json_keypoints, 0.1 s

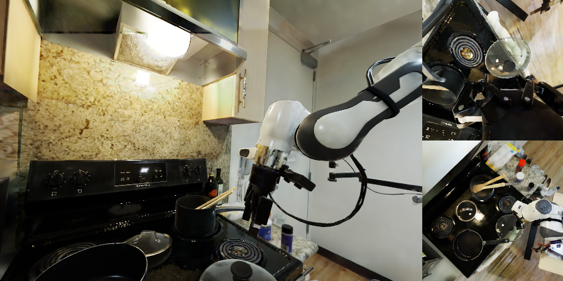R 458 47 155, 23 9 -97, -43 90 -1, 80. Camera 351 498 373, 46 -89 1, -89 -45 5
{"arm": {"points": [430.9, 36.0, 270.9, 480.0, 2.1, 155.3, 436.5, 92.6, 154.0]}}

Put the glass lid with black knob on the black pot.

{"arm": {"points": [424.6, 54.8, 249.7, 473.1, 20.0, 134.2, 433.0, 111.8, 133.1]}}
